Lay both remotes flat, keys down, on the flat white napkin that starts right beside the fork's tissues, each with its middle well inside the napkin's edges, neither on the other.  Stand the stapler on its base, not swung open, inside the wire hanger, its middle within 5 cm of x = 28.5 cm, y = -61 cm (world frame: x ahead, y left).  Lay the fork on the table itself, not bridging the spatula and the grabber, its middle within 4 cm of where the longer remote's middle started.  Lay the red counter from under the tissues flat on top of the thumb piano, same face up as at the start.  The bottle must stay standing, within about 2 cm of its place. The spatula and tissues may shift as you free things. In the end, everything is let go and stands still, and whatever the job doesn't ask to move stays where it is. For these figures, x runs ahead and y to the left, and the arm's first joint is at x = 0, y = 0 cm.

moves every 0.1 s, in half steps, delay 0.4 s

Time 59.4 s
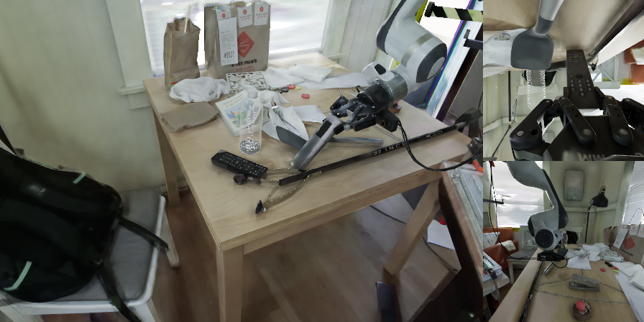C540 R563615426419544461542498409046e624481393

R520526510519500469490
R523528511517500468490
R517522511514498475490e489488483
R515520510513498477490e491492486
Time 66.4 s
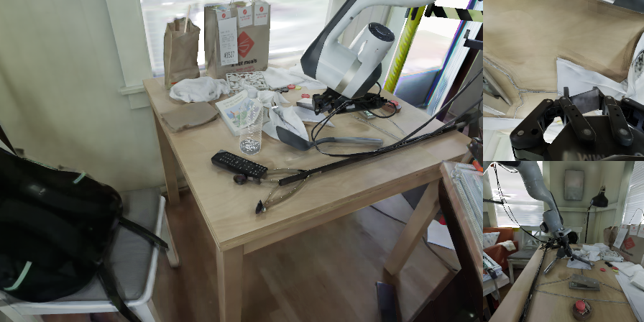C540 R570629473488588546404501472044e610491394

R504552495
R506546496
R505542498
R505538498
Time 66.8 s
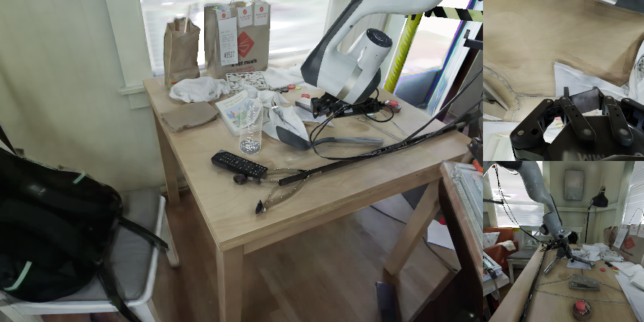C540 R569632473486587547404500472044e610493396

R504536500
R504534500
R504534500
R504532500
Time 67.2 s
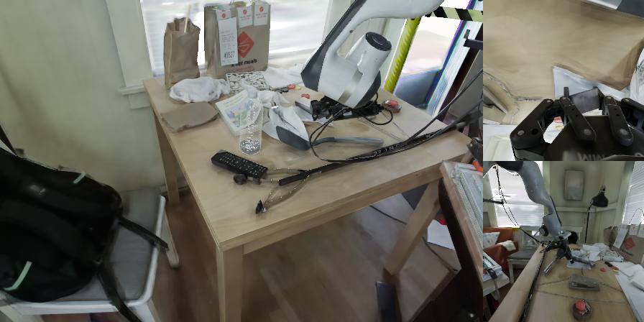C540 R569633473487588546404500472044e609494396

R506524502
R505514504
R503504503
R501496503
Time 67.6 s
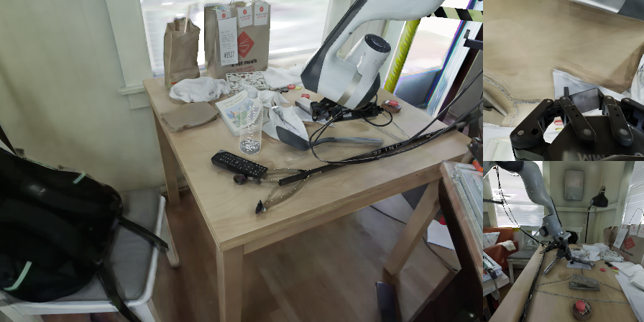C540 R569636472487588546404500472044e609496397

R500496500
R500496500
R500496500
R498496499
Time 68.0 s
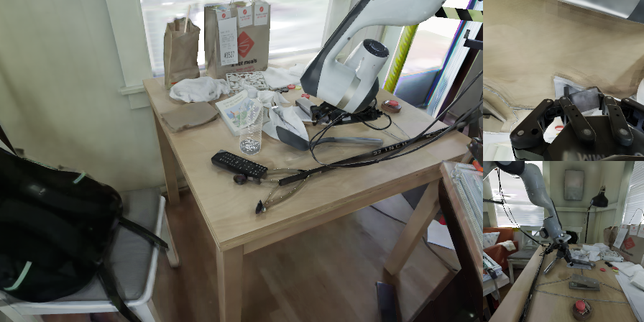C540 R570638472487588545404500473044e609498398

R498496499
R496496499
R496496499
R497496497
R497496497500500500517
R496496499500500500517
R497496497500500500517
R497496497500500500510
R497498497
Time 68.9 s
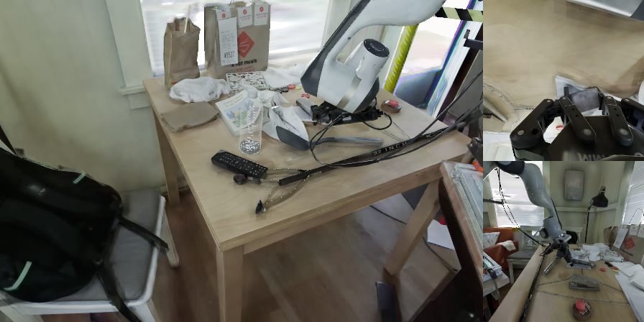C540 R570638473487588545404500473044e609498398

R499498497
hold
hold
hold
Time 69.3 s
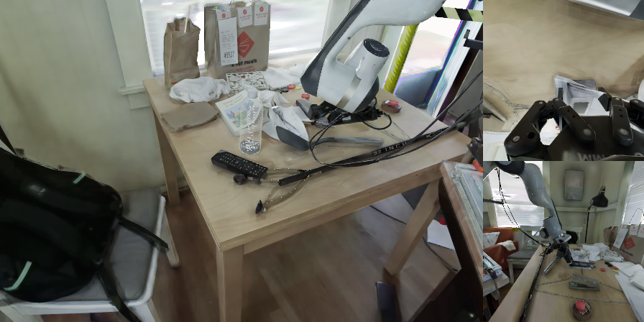C540 R570638473487588545404500473060e609497398

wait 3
R498454499
R494410500
R471398502489496496500
R451406498479490494500
R452426496479490494500e367456334
R432442499470490488500e376490355
R418456502465492484500e399516390
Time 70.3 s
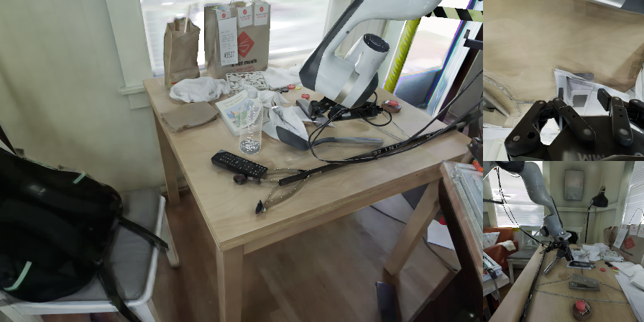C540 R569632474488589545403500475060e604494392

R432470508470494484500e432526432
R441490518471494480500
R453512527474494479500
R459520533474494479500
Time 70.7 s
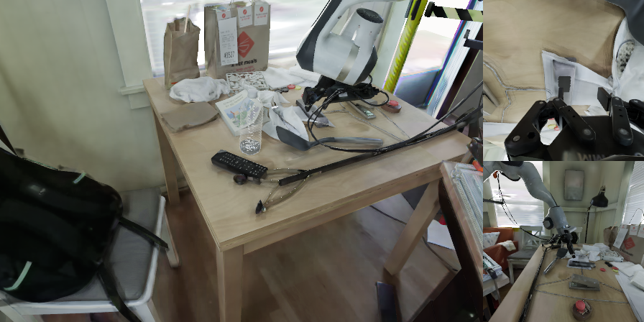C540 R559623472486594531405497468060e591488375

R474522533483496483500
R478520530487496484500
R481520527487496484500
R482518525486496486500
